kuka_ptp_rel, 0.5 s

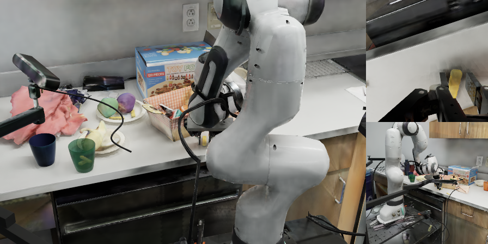R joints -20 3 13 -153 -31 173 39, 488 -21 214, 29 -7 -96, 26 97 1, 28. Camera -766 389 1016, 84 -23 -49, -26 -97 0

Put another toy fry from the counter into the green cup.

PTP_REL {A1 0.29, A2 0.12, A3 -0.28, A4 0.10, A5 0.07, A6 0.05, A7 -0.01}
GRIP(0.1)
